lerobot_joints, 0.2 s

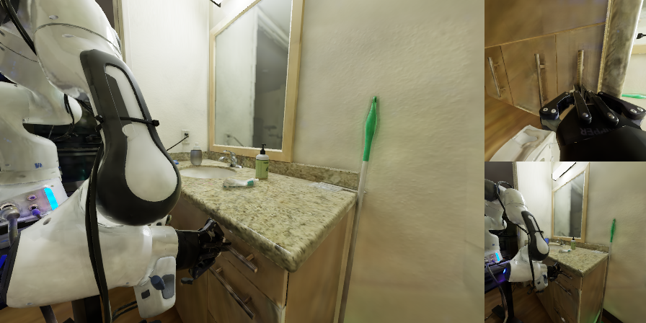R joints -90 49 -4 -109 95 116 -65, 158 -609 -83, 87 -28 -42, 38 -16 91, 13. Camera -176 -797 202, 91 39 -14, 40 -92 3
{"j1.pos": -90.1, "j2.pos": 48.9, "j3.pos": -3.8, "j4.pos": -109.1, "j5.pos": 95.3, "j6.pos": 115.9, "j7.pos": -64.6, "grip.pos": 14}

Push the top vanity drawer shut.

{"j1.pos": -90.6, "j2.pos": 50.1, "j3.pos": -3.7, "j4.pos": -108.1, "j5.pos": 95.2, "j6.pos": 113.7, "j7.pos": -64.8, "grip.pos": 34}
